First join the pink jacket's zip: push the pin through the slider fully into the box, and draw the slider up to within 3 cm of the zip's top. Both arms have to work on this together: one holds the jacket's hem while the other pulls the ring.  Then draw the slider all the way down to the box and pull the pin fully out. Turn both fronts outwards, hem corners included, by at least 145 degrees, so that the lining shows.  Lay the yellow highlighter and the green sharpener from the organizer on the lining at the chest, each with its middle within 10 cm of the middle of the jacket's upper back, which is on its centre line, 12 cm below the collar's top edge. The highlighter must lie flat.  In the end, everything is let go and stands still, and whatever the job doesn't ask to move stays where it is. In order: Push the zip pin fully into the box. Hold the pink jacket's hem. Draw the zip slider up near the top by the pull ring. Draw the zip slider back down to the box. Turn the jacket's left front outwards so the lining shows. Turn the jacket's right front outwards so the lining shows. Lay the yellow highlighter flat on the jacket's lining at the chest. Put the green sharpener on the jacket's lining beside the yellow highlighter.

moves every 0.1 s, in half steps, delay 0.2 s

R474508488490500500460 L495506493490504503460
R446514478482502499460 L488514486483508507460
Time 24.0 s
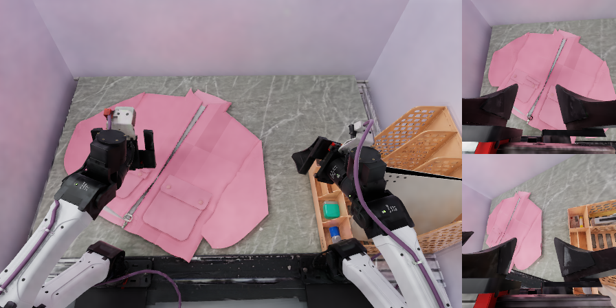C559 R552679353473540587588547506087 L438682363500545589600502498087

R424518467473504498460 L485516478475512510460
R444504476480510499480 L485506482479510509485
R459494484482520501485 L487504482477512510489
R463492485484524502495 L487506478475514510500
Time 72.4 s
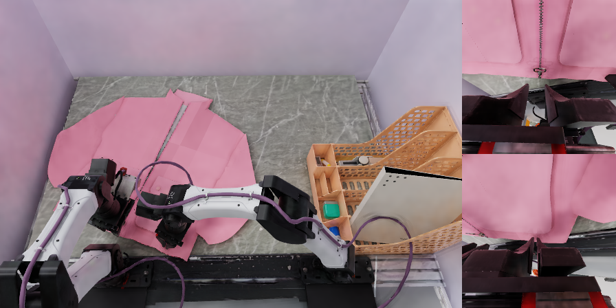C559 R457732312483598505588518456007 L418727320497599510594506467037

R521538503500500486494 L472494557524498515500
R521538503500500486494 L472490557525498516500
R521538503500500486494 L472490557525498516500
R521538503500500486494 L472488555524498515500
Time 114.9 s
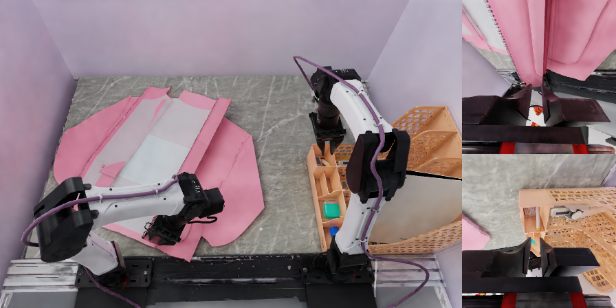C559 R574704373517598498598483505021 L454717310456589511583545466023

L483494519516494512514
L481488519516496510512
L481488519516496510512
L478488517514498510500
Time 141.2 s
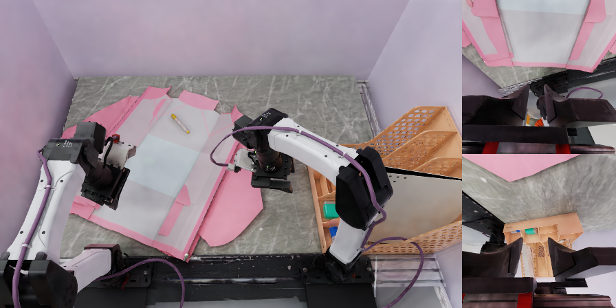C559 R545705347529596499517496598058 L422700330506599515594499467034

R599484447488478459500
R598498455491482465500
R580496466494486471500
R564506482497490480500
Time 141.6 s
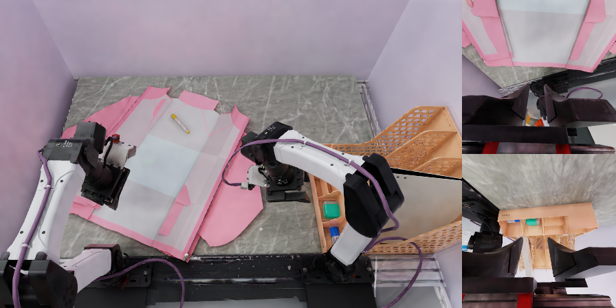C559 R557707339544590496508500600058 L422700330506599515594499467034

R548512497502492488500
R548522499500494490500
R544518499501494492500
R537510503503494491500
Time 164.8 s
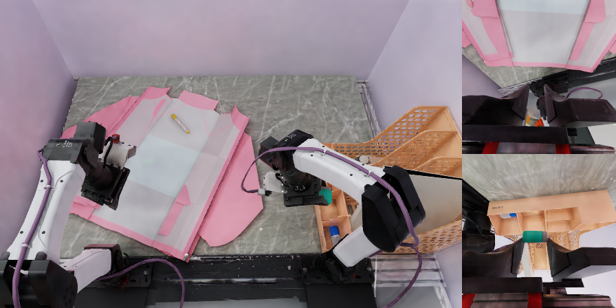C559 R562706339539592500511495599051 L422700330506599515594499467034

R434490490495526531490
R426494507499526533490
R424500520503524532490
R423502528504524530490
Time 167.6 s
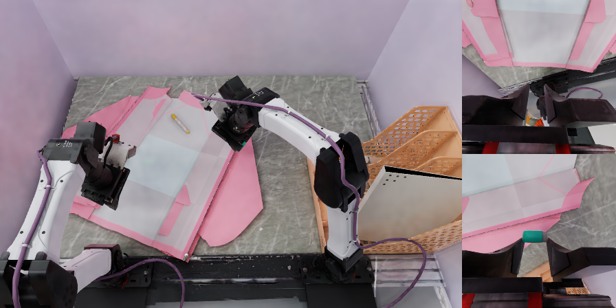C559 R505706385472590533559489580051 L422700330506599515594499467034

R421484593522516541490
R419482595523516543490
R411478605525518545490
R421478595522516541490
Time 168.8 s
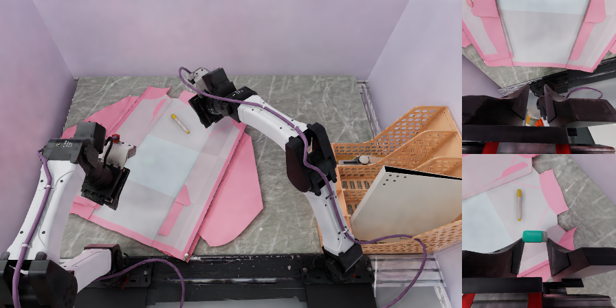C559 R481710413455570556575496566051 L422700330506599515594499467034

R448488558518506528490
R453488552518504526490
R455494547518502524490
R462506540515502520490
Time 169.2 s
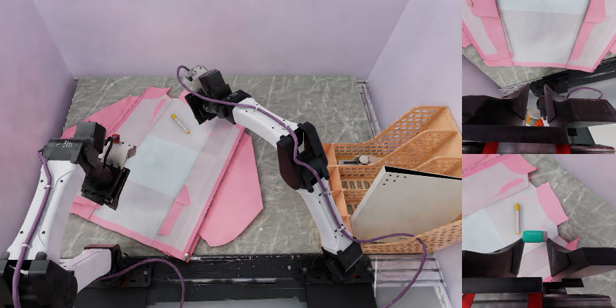C559 R476714419453564561578498563051 L422700330506599515594499467034

R463516536513502520490
R471520533511502517490
R478518528511502517490
R484514525510502515490
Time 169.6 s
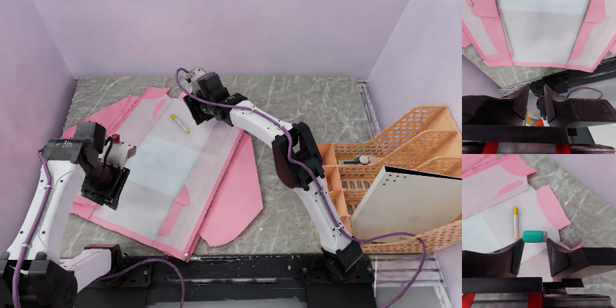C559 R475719421453564561578498562051 L422700330506599515594499467034

R485510522510502515490
R489512522508502513490
R491512522506504513490
R495516521506504513490
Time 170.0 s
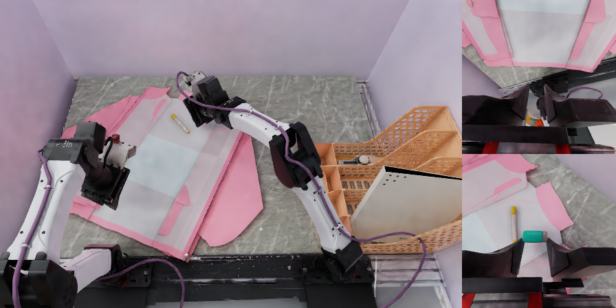C559 R475721421453563561578498562051 L422700330506599515594499467034

R497520519504504512490
R499524518504504512490
R497514521506504511490
R497510523506504513490
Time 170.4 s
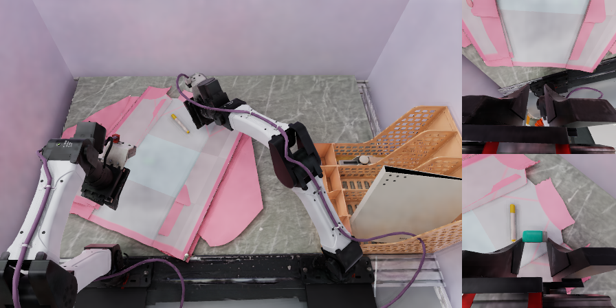C559 R475724421453564561578498562051 L422700330506599515594499467034

R496504525506504513490
R494502525508504513490
R494502525506504513490
R496502525506504513490
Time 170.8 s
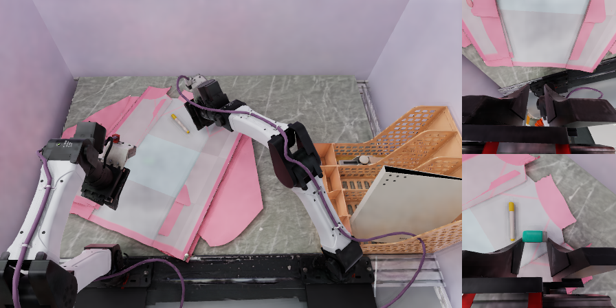C559 R476725421454564561578498562051 L422700330506599515594499467034

R493500523506504513490
R492500515506502511490
R494498513505500507490
R495498509503498506490
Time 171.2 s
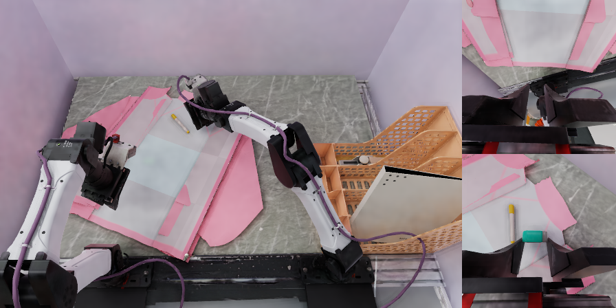C559 R475725422452562562579500561051 L422700330506599515594499467034

R497498505
R497498505
R499498504
hold
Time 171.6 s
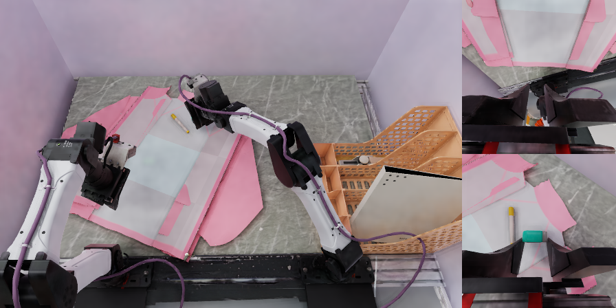C559 R474725423451560563579501561051 L422700330506599515594499467034

hold
hold
R500500500500500498520
R500500500500500498520
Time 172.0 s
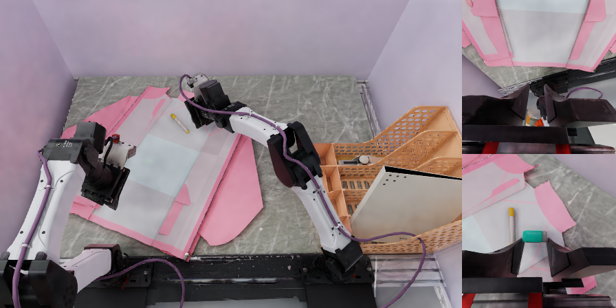C559 R474725423451560563579501561051 L422700330506599515594499467034

R500500500502500498518
R500492500
R498480500
R498480500
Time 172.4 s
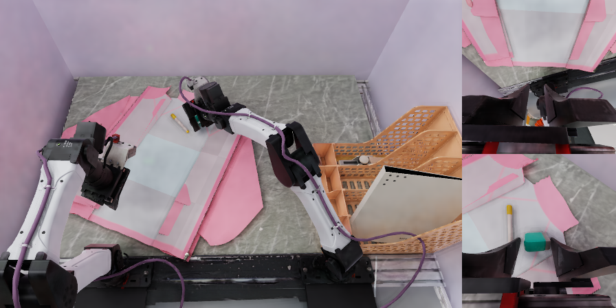C559 R474728423451561562579501561070 L422700330506599515594499467034

R498480500
R498450502505500503500
R496422503509500505500
R500398500509500505500
R503376495509500505500
R519354477509500505500
R534346458509500505500
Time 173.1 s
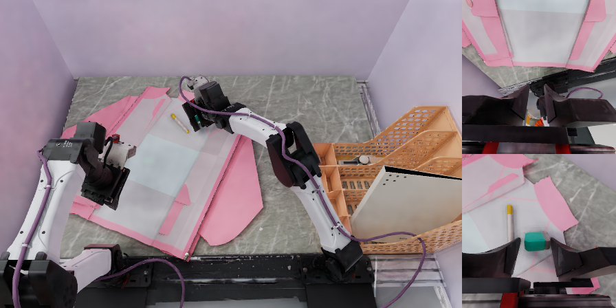C559 R475723423451561562579501561070 L422700330506599515594499467034

R544372445505500503500
R550416440
R543460447495500497500
R531498461493500493500
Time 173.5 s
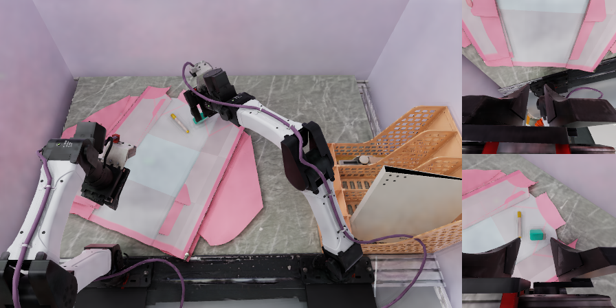C559 R478703418449555565579501561070 L422700330506599515594499467034

R523506468493500493500
R523502468493500495500
R527492466495500497500
R525478468
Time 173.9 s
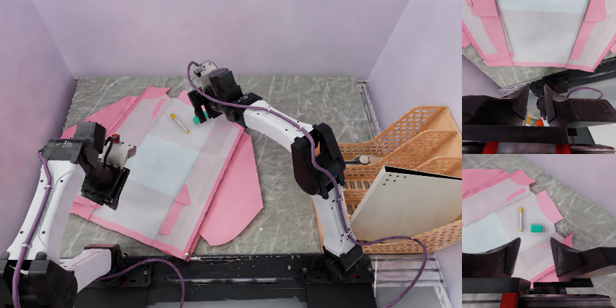C559 R482705414450559564579501561070 L422700330506599515594499467034

R522468470
R518468475500500500500
R518474475
R517480477
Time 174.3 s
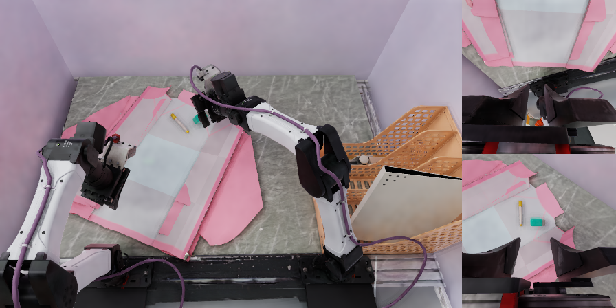C559 R484704410450559563579501561070 L422700330506599515594499467034

R515488480
R512488484
R510490486
R510490486
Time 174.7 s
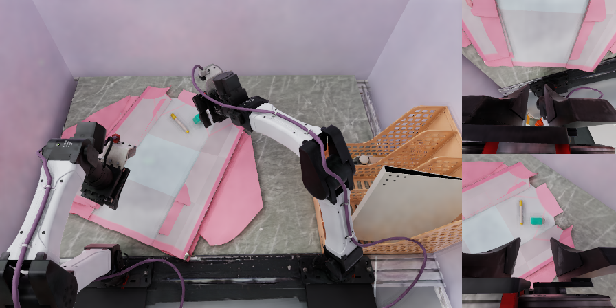C559 R485702409450559563579501561070 L422700330506599515594499467034

R510490486
R508490487
R507490491
R503496495
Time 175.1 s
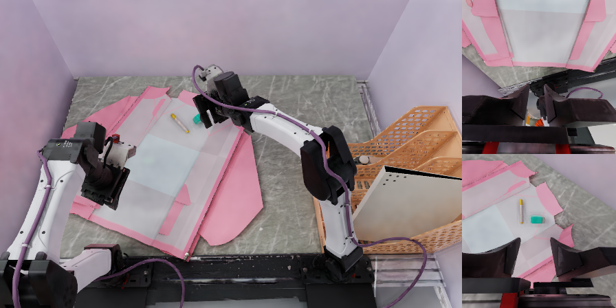C559 R486702408450560563579501561070 L422700330506599515594499467034

R502504498
R500510500
R500510500
R500508502
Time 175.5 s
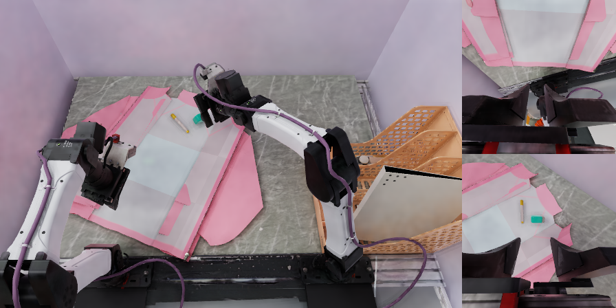C559 R486700408450559563579501561070 L422700330506599515594499467034

R500508500
R500508502
R500508500
R500506502
R498504502
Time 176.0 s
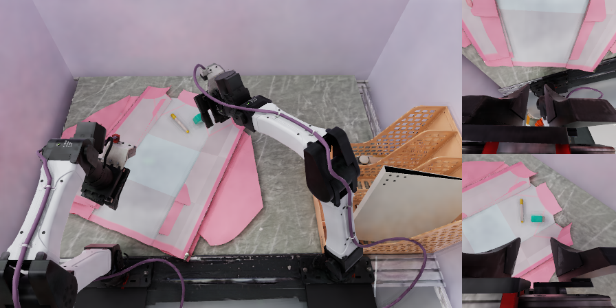C559 R486700407450560563579501561070 L422700330506599515594499467034

R498504502
R498504502
hold
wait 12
R498496500
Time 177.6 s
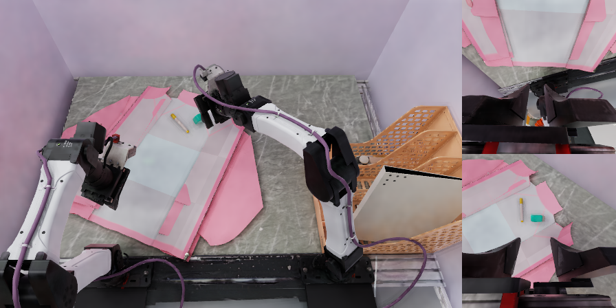C559 R486701407451560563579501561070 L422700330506599515594499467034

R498496500
R498496500
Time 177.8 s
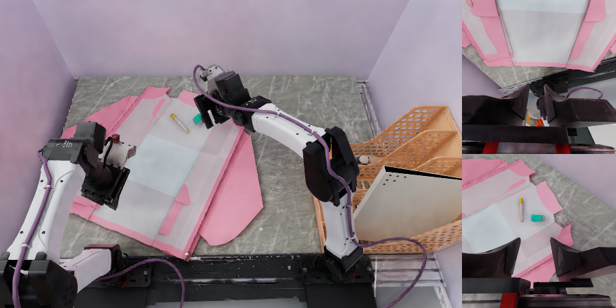C559 R486701407451560563579501561070 L422700330506599515594499467034

done
